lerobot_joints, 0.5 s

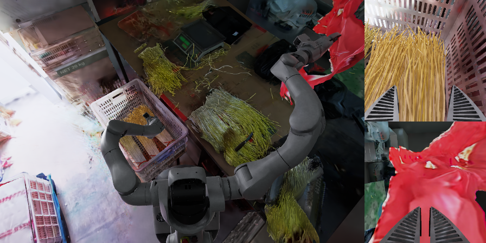R joints 102 -45 -163 -79 65 -62 -22, 636 -765 544, 50 -87 -4, -2 -5 100, 16. L joints -36 31 136 -99 -161 -45 43, 610 238 -162, 53 25 -81, 64 -75 18, 101. Camera -95 23 1179, 46 -2 -89, -6 -100 -1
{"right_j1.pos": 102.2, "right_j2.pos": -44.7, "right_j3.pos": -163.1, "right_j4.pos": -79.4, "right_j5.pos": 64.6, "right_j6.pos": -62.3, "right_j7.pos": -21.6, "right_grip.pos": 13, "left_j1.pos": -36.4, "left_j2.pos": 31.4, "left_j3.pos": 136.2, "left_j4.pos": -98.8, "left_j5.pos": -161.0, "left_j6.pos": -45.2, "left_j7.pos": 43.2, "left_grip.pos": 84}

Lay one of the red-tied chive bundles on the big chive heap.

{"right_j1.pos": 102.2, "right_j2.pos": -44.7, "right_j3.pos": -163.1, "right_j4.pos": -79.4, "right_j5.pos": 64.6, "right_j6.pos": -62.3, "right_j7.pos": -21.6, "right_grip.pos": 11, "left_j1.pos": -36.8, "left_j2.pos": 29.0, "left_j3.pos": 137.6, "left_j4.pos": -99.2, "left_j5.pos": -160.6, "left_j6.pos": -46.8, "left_j7.pos": 43.0, "left_grip.pos": 85}
